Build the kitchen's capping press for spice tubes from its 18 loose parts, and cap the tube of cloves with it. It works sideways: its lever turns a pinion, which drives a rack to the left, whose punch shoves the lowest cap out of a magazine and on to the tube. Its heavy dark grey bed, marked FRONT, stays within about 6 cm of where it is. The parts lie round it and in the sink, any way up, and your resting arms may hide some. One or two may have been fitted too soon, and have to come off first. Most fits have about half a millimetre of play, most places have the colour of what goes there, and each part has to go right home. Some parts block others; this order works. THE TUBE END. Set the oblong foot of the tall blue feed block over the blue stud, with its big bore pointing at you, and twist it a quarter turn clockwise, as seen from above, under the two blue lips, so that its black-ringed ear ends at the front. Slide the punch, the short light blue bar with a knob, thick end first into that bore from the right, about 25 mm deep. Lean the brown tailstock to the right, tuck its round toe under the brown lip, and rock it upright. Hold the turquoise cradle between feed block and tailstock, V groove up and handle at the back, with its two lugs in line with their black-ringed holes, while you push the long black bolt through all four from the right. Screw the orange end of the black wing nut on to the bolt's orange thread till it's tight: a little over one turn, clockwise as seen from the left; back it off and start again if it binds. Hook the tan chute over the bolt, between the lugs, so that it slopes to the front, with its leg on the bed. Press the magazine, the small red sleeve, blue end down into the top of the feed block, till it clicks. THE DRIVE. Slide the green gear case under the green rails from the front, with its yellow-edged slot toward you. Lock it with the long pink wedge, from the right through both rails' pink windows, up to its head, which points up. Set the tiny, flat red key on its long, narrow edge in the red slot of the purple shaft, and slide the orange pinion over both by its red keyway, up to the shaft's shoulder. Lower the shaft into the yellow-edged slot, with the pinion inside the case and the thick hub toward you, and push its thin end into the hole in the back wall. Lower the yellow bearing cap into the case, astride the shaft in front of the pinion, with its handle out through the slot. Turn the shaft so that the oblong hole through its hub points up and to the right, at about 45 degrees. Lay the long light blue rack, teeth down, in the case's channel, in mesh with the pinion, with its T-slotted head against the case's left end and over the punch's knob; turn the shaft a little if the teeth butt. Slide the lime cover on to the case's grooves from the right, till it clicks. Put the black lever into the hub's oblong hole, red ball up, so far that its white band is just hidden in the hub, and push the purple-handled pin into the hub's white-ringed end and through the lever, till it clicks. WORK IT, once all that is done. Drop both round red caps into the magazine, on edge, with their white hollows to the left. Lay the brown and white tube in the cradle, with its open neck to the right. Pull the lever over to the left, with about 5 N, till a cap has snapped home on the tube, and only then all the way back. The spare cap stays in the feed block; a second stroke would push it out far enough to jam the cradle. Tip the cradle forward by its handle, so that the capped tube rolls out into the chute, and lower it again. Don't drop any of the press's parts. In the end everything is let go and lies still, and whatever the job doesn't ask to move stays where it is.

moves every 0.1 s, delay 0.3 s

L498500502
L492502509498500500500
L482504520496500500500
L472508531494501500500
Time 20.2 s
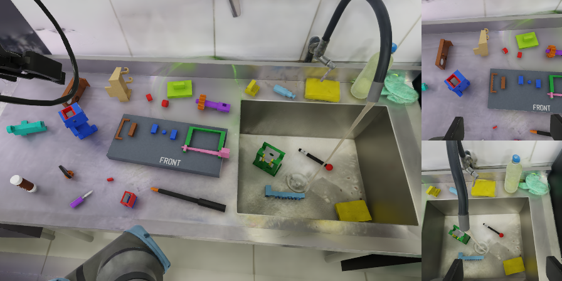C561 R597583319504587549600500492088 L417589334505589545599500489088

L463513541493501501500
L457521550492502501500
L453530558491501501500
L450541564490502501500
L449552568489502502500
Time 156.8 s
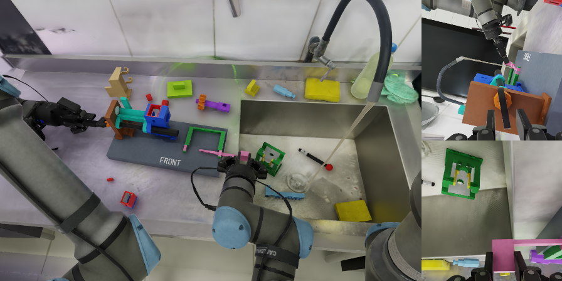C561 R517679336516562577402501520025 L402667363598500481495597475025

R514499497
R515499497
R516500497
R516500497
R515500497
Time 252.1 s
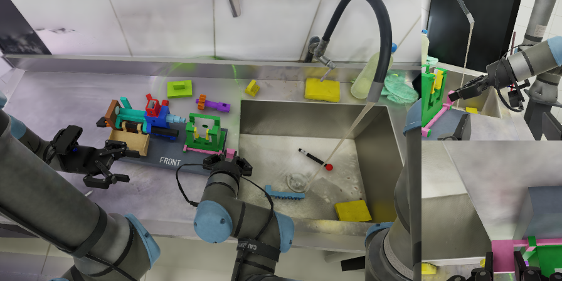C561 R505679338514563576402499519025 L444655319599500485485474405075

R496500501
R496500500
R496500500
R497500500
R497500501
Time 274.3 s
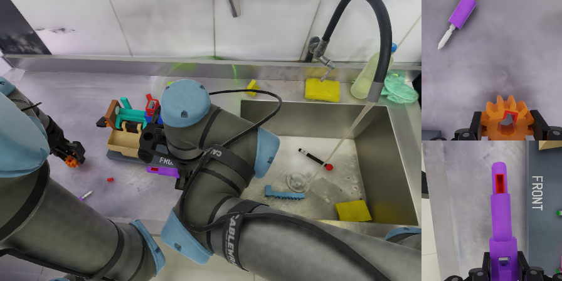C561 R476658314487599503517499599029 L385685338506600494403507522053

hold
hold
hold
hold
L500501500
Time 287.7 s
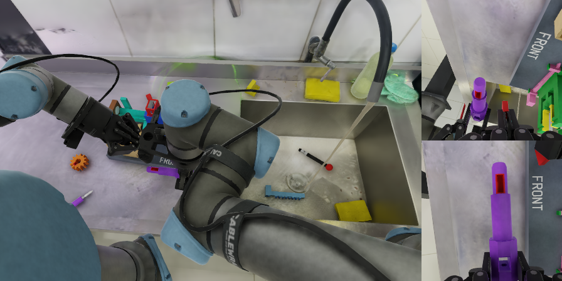C561 R476658314487599503517499599029 L453648327569569480504524597005

L513498472491509497495
L517497463488512495495
L510498475492508497495
L503499492497502499495
hold
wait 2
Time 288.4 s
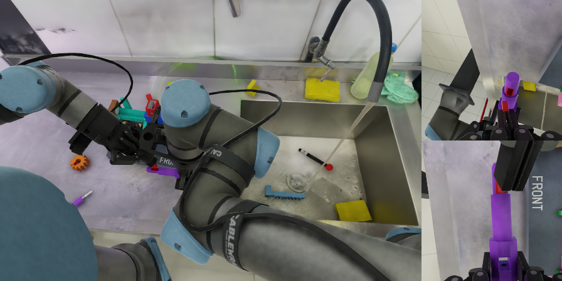C561 R476658314487599503517499599029 L457647317569564465515534593005

L500503500500500499495
L500505500501500498495
L500505500
L500505500
L500506500500500499495
L500506499
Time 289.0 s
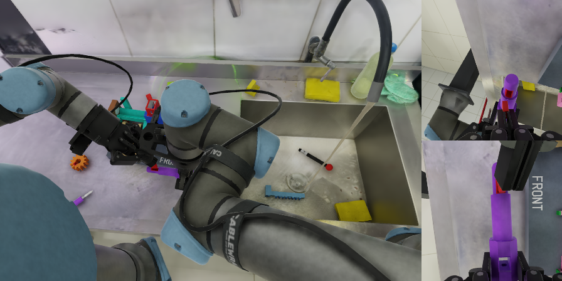C561 R476658314487599503517499599029 L457648317570563466515533593005

L500504499
L500503500
L500504500
L500504500
L501503500
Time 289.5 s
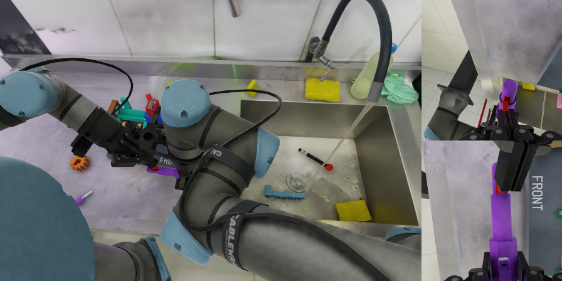C561 R476658314487599503517499599029 L457650317570563466515533593005

L500502501
L500501501502500499495
L500501500504500499495
L500501500507500498495
L500501499508500499495
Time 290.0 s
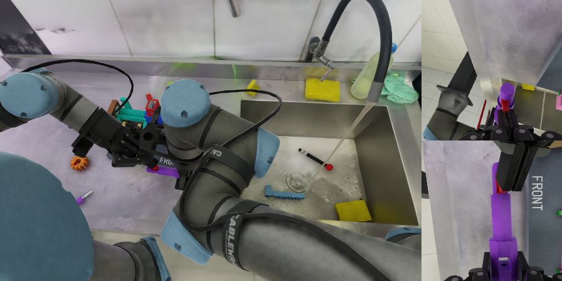C561 R476658314488599503517499599029 L457651318570563466516533593005

L500501499509500498495
L500501499509499499495
L500501499509499498495
L499500499509499499495
L499500499509500499495
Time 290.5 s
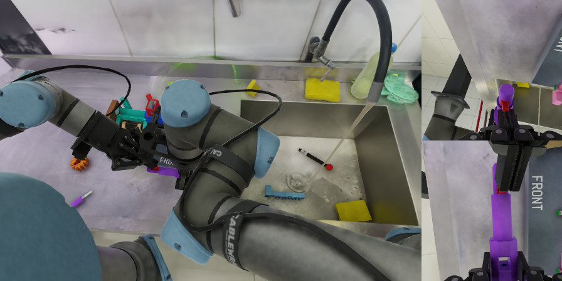C561 R476658314488599503517499599029 L457651317572564473516522596005

L499500499509500499495
L500501499509500498495
L500501499509500498495
L499501499507500499495
L499501499505500499495
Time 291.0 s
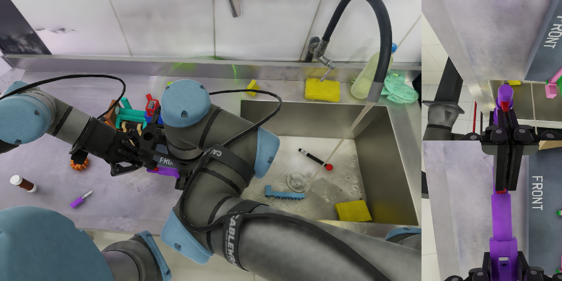C561 R476658314487599503517499599029 L457651317573566483516508598005

L499501500503499502495
L500501500503499504495
L500501500502500507495
L501502500502500508495
L501502500501500509495
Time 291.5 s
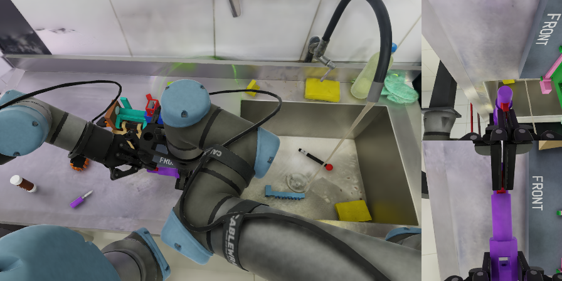C561 R476658314487599503517499599029 L456651317573568490515499599005

L501502500502500509495
L501501499501500508495
L501502499501500507495
L501501499500500504495
hold
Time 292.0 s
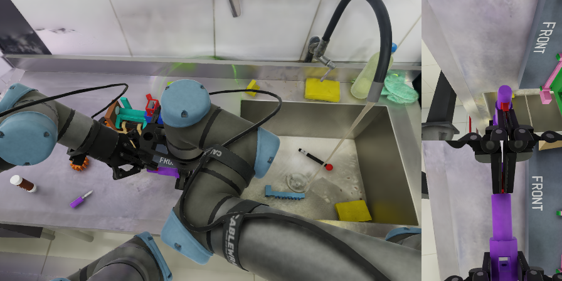C561 R476658314487599503517499599029 L457652317564576491516498599005

hold
hold
L500500500500500500514
L500500500500500500509
L500500500500500500509
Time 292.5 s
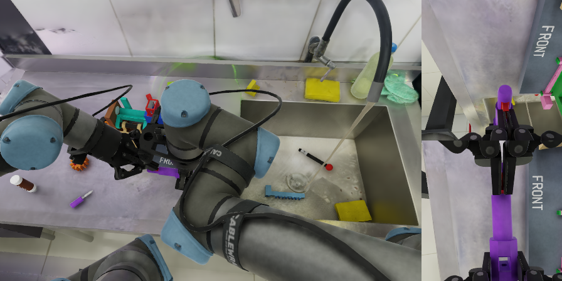C561 R476658314488599503517499599029 L457652317561579492516499599005

hold
hold
hold
hold
hold
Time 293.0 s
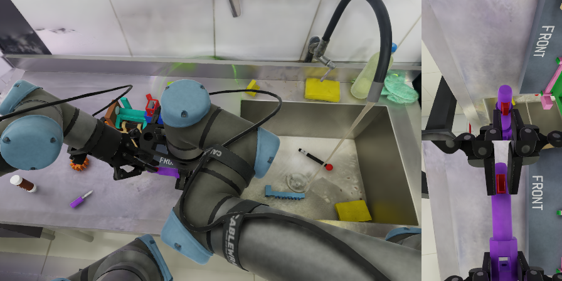C561 R476658314487599503517499599029 L457652317561579492516499599014

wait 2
L498495500
L495490501
L495490501
L494489502
L494488501
L494489502
L497495500
hold
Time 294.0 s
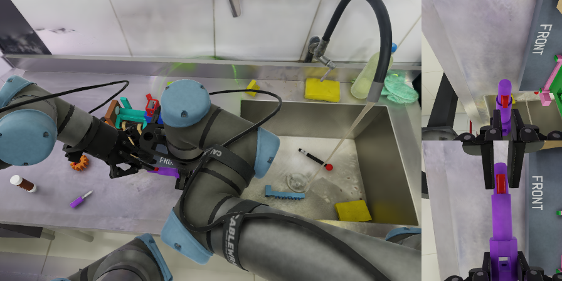C561 R476658314487599503517499599029 L455649317561579491516499599014

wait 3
L495503503500499502500
L483511508498496505500
L466522517495491511500
L448533523493485515500
L434540528492480520500
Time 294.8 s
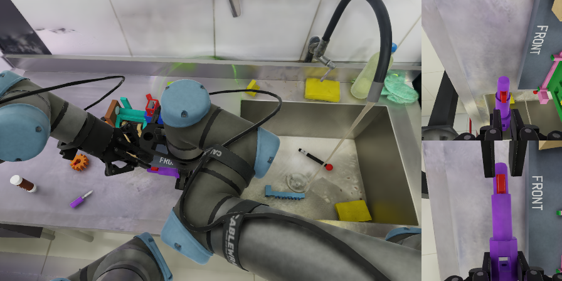C561 R476658314487599503517499599029 L453648318559580492515499599014

L422544529492475522500
L416545528492472524500
L412543525493470524500
L415539521495470523500
L421533517496471521500
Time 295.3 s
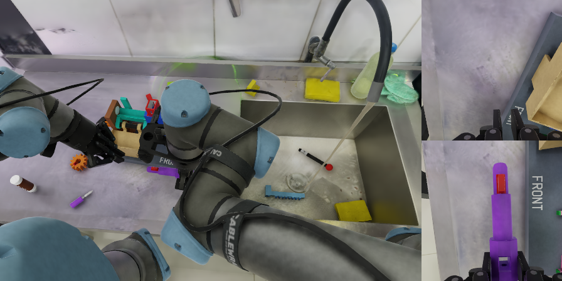C561 R476658314487599503517499599029 L423665330534594497481510598014

L432527511498474518500
L447519507499479514500
L466511504500487509500
L486505501500494503500
L497502500
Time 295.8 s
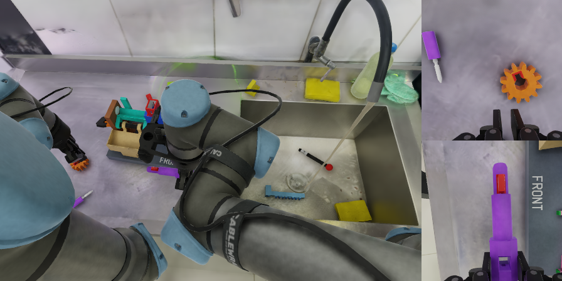C561 R476658314487599503517499599029 L389678338503600500440502580014

hold
hold
hold
L500501500500500500540
L500501500500500500540
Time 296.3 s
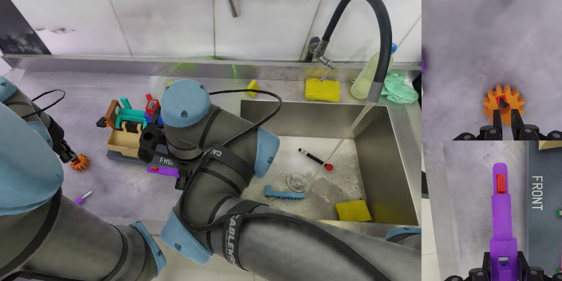C561 R476658314487599503517499599029 L385680338500600500436500577014

L500501500500500500540
L501500500500500500540
L501500500500500500531
L501500500500500500518
L500500500500500500505
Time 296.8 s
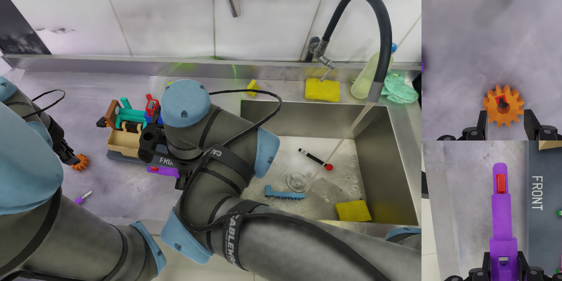C561 R476658314487599503517499599029 L385680338500600500436500577048

hold
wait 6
L500506500
L500512500
L500511500
L500510500
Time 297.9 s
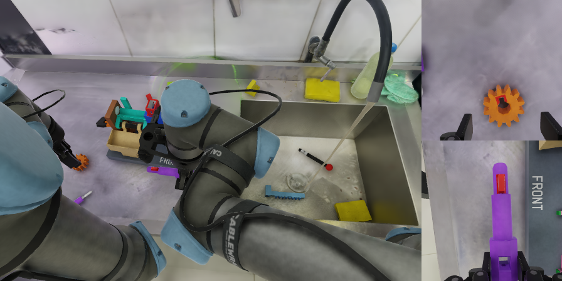C561 R476658314487599503517499599029 L385680338500600500436500577072

L500510500
L501514499
L501513499
L501509499
L500508500
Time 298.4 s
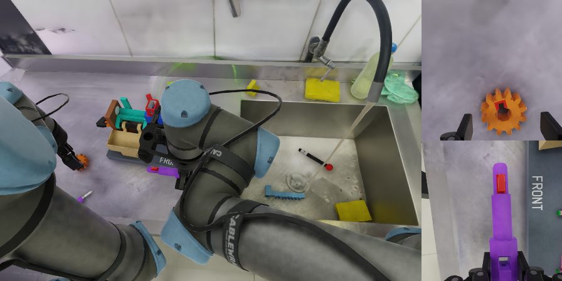C561 R476658314487599503517499599029 L385685338500600500436500577072

L500508500
L500507500
L501505499
L501503499
L501504499
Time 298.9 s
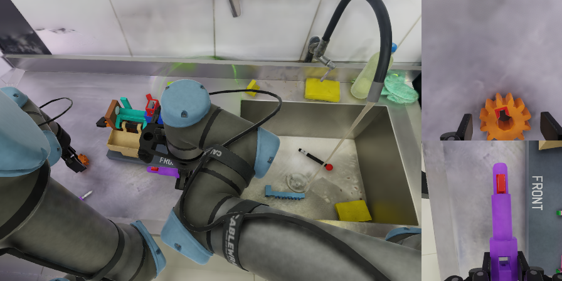C561 R476658314487599503517499599029 L385689338500600500436500577072

L500503500
L500503500500500500460
L500501500500500500460
L500501500500500500460
L501500499500500500460
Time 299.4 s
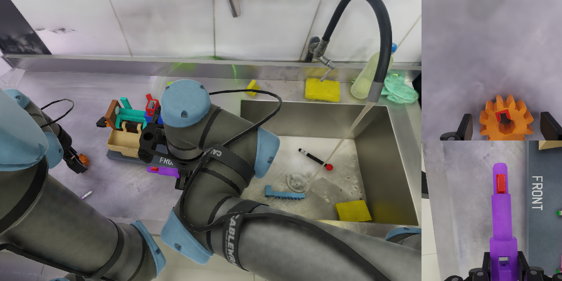C561 R476658314487599503517499599029 L385690338500600500436500577071

L501500499500500500460
L501500499500500500460
L500500500500500500460
hold
hold
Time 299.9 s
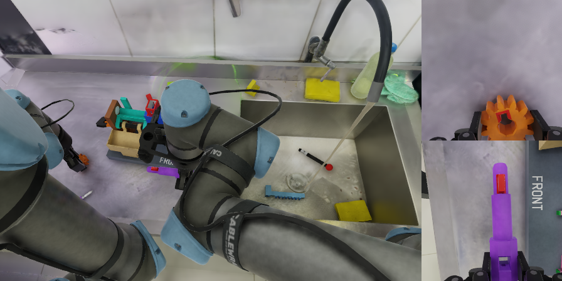C561 R476658314487599503517499599029 L385690338500600500436500577053

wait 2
L500495500
L500489500
L500484500
L499483501
L499489501
L499495502
L499499502
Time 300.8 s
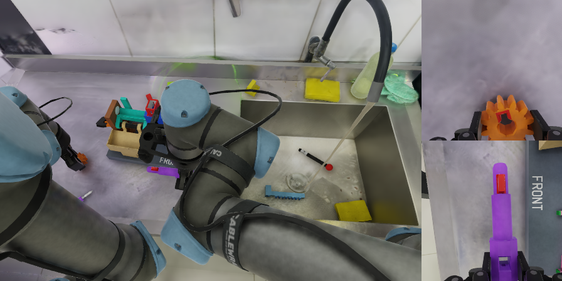C561 R476658314487599503517499599029 L386686337500600500436500577053

L499499502
L498499501
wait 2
L501499500499499499490
L506498498498495497490
L513496495496489494490
L521493492493484491490
L527488490490479489490
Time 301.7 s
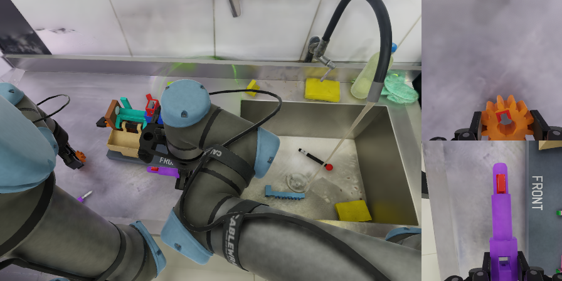C561 R476658314487599503517499599029 L386685338501600500435501576053

L532483487488475487490
L536478485486472486490
L539473483483471486490
L540468482480470487490
L540465481478470489490
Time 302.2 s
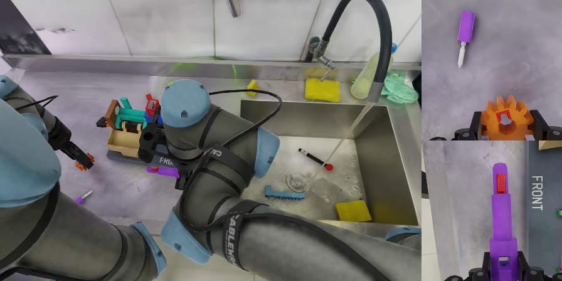C561 R476658314487599503517499599029 L398679333521597487416525548053

L539462482478471490490
L537462483479474491490
L533463485480477492490
L527468487482482494490
L520475490486486496490
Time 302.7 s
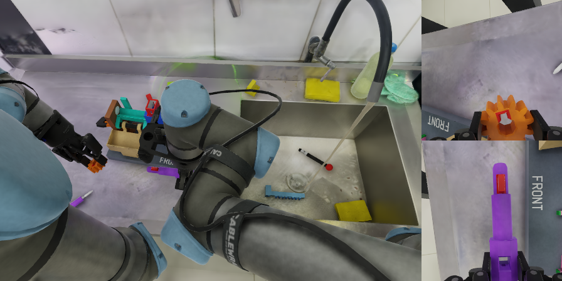C561 R476658314487599503517499599029 L414666325545585474411546500053

L513484493491492498490
L506492497496496499490
L501497499
hold
hold
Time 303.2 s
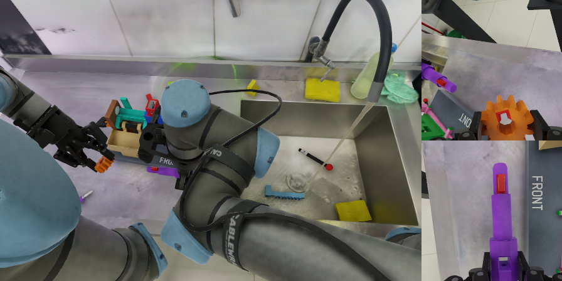C561 R476658314487599503517499599029 L424654320558575468419549469053

hold
L507504497496497496490
L524512491484488484490
L544517486468476470490
L554513487455467460490
L551502496449465459490
L537495506452470464490
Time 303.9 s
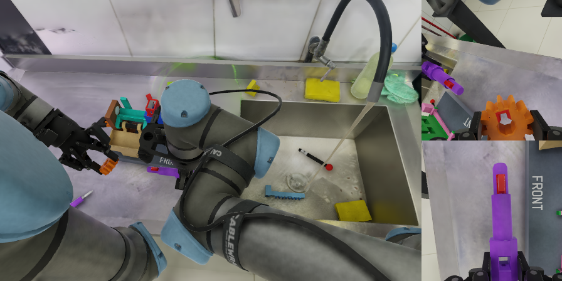C561 R476658314487599503517499599029 L429656318569564465428554455053

L521493509466480475490
L509497505484491488490
L503499501496497497490
hold
hold
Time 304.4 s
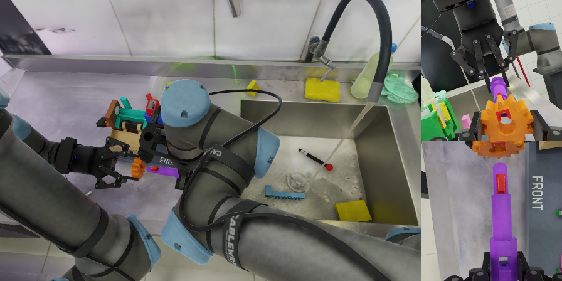C561 R476658314487599503517499599029 L446656318599499483484529406053

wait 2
L504501499500501499490
L507502498
L509502498500501498490
L508501498
L507500499
L507500499
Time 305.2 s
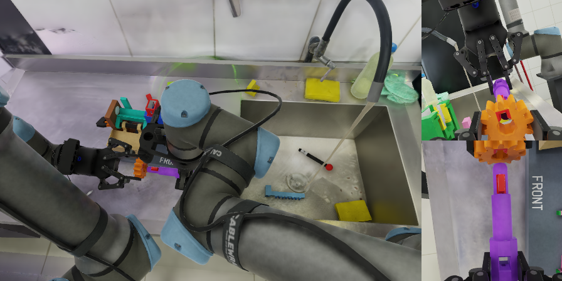C561 R476658314487599503517499599029 L448657318599497484485527405053

L507500499
L507500499
L507499498
L507499499
L505500499
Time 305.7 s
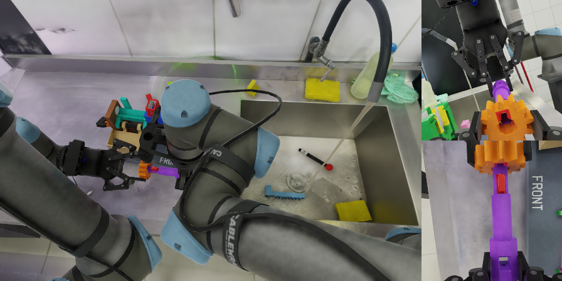C561 R476658314488599503517499599029 L451657318599495484486527405053

L505500499
L504500499
L505500499
L504500499
L504500499
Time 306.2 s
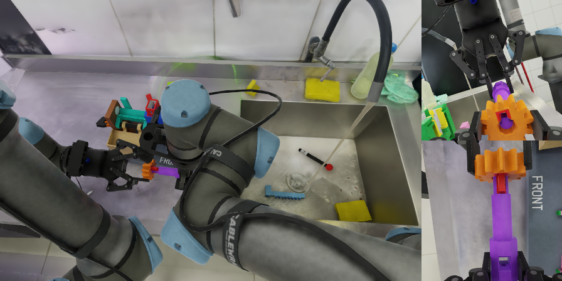C561 R476658314487599503517499599029 L453657317599495484486527405053

L504499499
L504500499
L504500499
L503500499
L503500500
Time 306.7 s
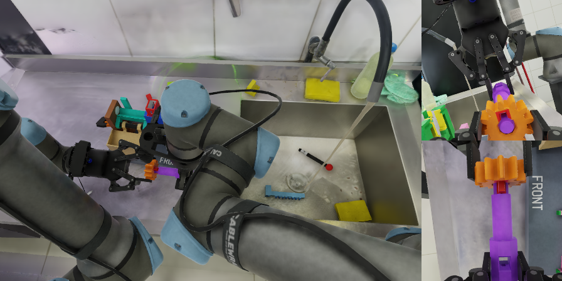C561 R476658314488599503517499599029 L455656317599496484486527405053

L503500500
L504500500
L503500499
L503499499
L503499499
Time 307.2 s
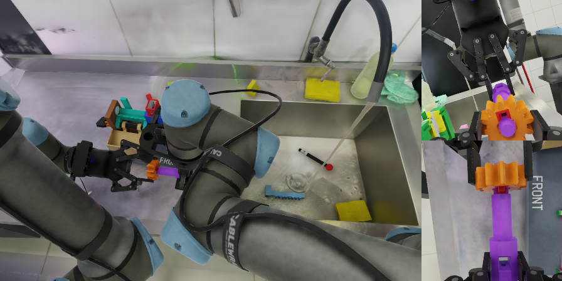C561 R476658314488599503517499599029 L456656317599495484486527405053

L504500499
L504500499
L502500500
hold
hold
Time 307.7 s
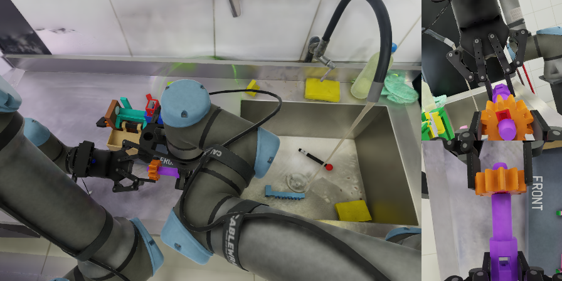C561 R476658314488599503517499599029 L458656316599496484486527405053

hold
L501499500500500500514
L501499500500500500514
L501500500500500500514
L501500499499501499509
hold
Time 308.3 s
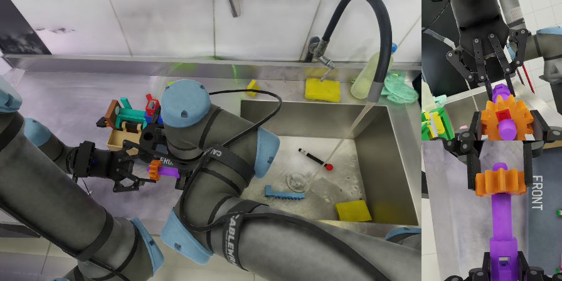C561 R476658314488599503517499599029 L458656317599496484486528405057

hold
hold
hold
hold
hold
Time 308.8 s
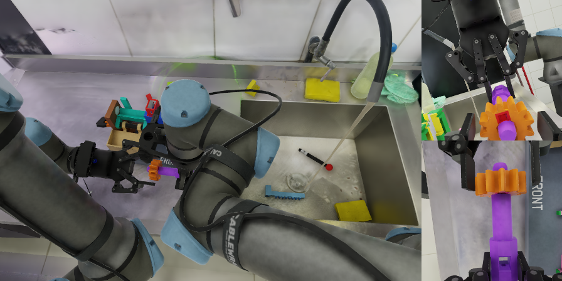C561 R476658314487599503517499599029 L458656316598495483485527405067

hold
L496500501
L494500501
L492500501
L493500501
L493501501
L494501501
L495500501
L495500501
L496500501
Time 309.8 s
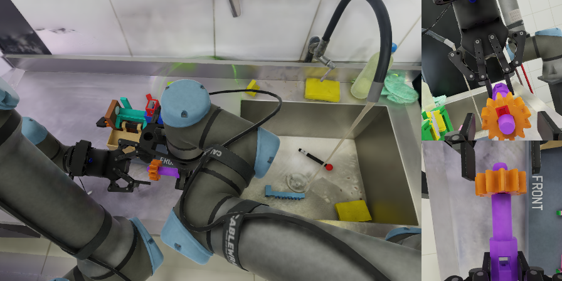C561 R476658314487599503517499599029 L455657317598495483485527405067

L496500500
L496500500
L496500500
L498500501
L498500501
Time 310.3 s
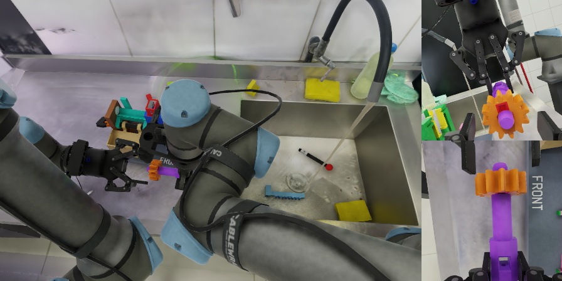C561 R476658314487599503517499599029 L453657317598495483485527405067

L498500500
L497500500
L497500500
L497500501
L497500500
